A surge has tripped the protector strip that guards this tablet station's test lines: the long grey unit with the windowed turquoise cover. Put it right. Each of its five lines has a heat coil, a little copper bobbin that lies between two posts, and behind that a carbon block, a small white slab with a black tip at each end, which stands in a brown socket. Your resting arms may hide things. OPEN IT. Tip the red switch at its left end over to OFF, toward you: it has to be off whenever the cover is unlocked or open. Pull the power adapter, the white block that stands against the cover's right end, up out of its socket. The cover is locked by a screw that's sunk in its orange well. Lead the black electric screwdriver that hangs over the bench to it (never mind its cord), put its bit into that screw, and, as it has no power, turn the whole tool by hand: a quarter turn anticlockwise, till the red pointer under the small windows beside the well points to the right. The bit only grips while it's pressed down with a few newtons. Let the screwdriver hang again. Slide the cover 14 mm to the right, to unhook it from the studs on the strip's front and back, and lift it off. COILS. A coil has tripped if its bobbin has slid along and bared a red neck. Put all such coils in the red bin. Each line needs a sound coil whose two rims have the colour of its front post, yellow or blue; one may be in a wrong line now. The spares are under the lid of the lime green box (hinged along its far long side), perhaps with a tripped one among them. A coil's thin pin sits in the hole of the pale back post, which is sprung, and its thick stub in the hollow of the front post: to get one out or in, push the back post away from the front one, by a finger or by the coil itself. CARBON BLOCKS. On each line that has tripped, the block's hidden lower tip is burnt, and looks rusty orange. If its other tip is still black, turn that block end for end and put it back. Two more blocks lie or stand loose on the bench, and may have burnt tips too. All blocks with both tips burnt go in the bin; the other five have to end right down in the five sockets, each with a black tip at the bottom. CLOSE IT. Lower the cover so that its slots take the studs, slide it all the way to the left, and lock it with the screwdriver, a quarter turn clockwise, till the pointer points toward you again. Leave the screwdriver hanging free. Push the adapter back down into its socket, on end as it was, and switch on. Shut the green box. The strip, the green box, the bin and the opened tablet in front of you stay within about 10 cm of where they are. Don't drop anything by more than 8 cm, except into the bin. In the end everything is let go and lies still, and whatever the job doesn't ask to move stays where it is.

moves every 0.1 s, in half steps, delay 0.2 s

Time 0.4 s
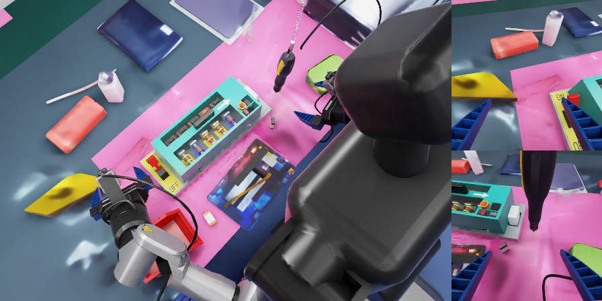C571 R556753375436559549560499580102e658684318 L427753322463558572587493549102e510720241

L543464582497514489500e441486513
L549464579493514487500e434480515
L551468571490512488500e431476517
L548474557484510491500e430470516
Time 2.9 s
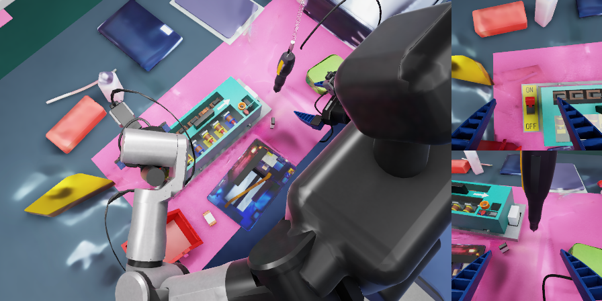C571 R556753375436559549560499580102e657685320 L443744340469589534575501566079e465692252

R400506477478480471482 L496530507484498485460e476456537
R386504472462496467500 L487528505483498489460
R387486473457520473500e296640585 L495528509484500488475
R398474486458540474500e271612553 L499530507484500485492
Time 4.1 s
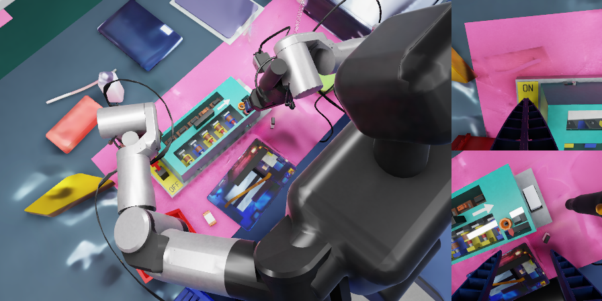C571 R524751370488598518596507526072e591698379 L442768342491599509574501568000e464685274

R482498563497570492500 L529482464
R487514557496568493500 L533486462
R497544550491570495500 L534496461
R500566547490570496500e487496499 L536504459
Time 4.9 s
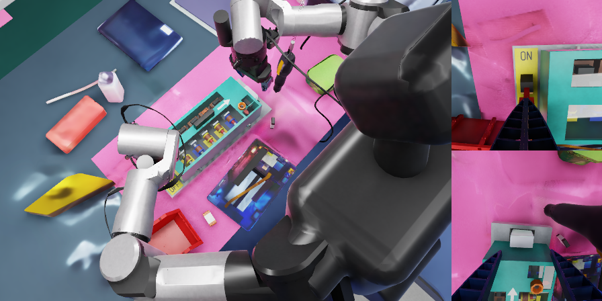C571 R519761392514599504573493432072e575685386 L454768329491599509573501568000e460682260

L504502496
L503502497
L501504496
L503502497
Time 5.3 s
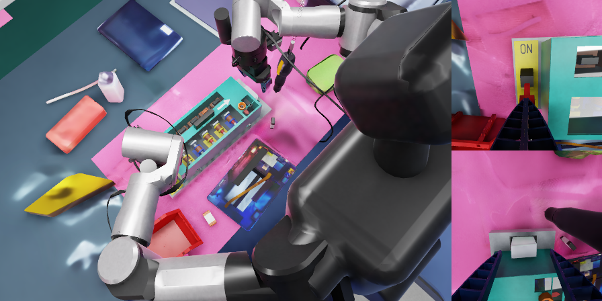C571 R520764394515599502568491427072e575685386 L455769327491599509574501567000e459681259

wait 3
Re499474516
Re497448530
R502496513e492434534
R502498507e487428529
R500496508e484420526
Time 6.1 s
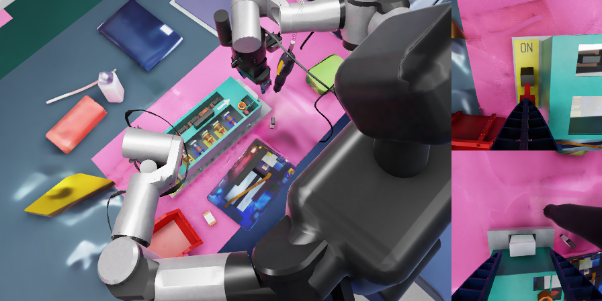C571 R520764393515599501568491428072e574680388 L455769327491599509574501567000e459681259

R500494514501506501500e481416523
R502494513500508503500
R506496511499508501500
R506500503497506500500e493464507
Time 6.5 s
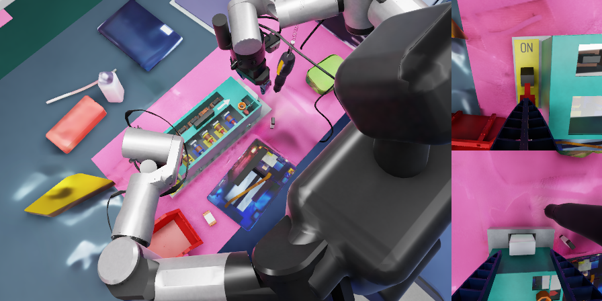C571 R520764393515599503570491429072e572671391 L455769327491599508574501567000e459681259

Re490470505
R506500505
R506502503
hold
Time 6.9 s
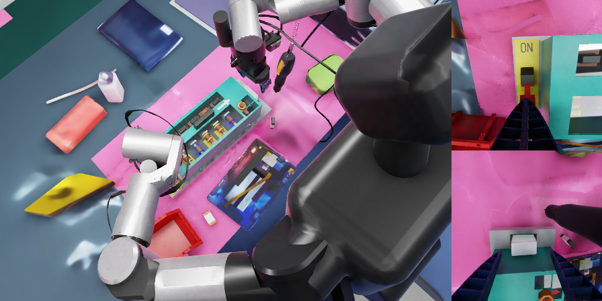C571 R520764393515599502568491428072e571667392 L455769327491599508574501567000e459681259

hold
hold
hold
hold
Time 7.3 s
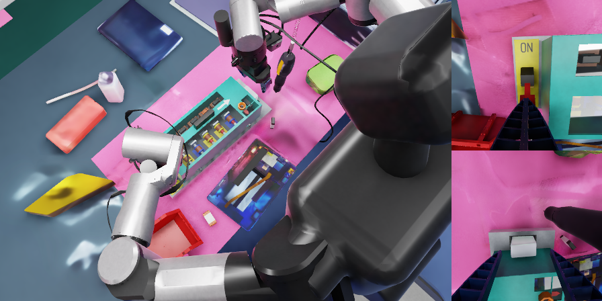C571 R520764394515599502568491427072e571666393 L455769327491599508574501567000e459681259

hold
R494516495
R490530490
R490536485
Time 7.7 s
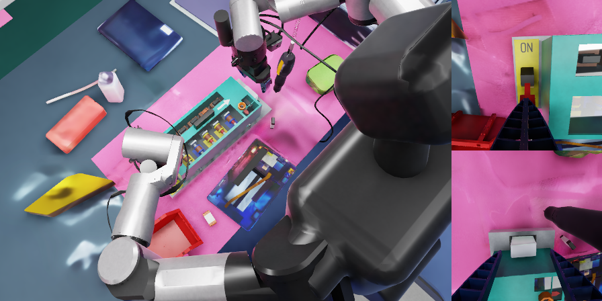C571 R520764394515599502567491427072e570666392 L455769327491599508574501567000e459681259

R495524490500500500500
R500520494
R501520496
R503520494
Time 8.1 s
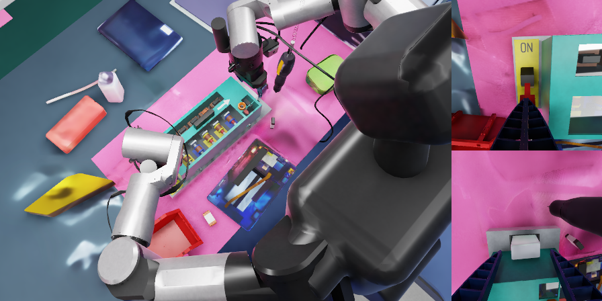C571 R518769392515599502567491426072e568669390 L455769327491599508574501567000e459681259

R501516496
R500514497
R500514497
R501514496
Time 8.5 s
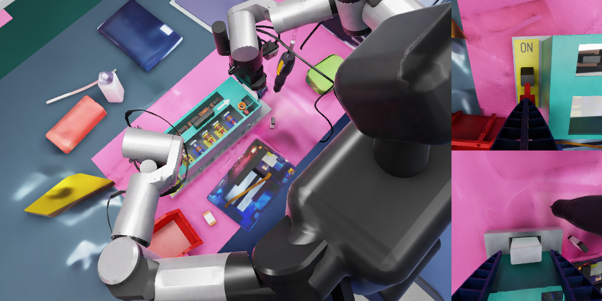C571 R518772392515599502566492426072e568671389 L455769327491599508574501567000e459681259

R503514497
R503512497
R501506496499498499460
R501504496499498499460
